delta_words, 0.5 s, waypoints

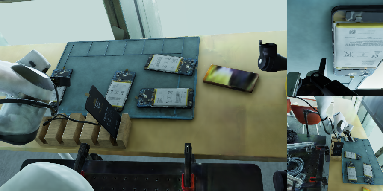R -428 697 691, 8 79 61, -99 1 12, 88. Camera 714, -14 75 64, 98 19 0

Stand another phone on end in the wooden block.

R left 1 down 5 away 2 tipaway 0
